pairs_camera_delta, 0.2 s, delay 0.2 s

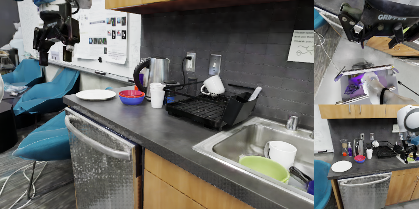R -260 -102 536, 0 100 -5, 88 -2 -47, 88. Camera 323, 4 -96 -28

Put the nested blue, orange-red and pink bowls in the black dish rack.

position x=+2 y=-6 z=+39 rotation rx=+1.4 ry=-1.7 rz=-1.3 grip=-30
